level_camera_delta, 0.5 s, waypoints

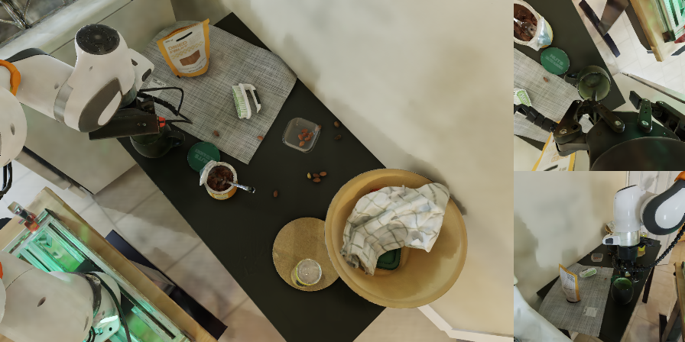R -311 950 420, -14 99 -2, -98 -14 -17, 75. Camera 1104, 0 95 30, 100 0 0

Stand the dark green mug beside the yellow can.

R492555501500499501469
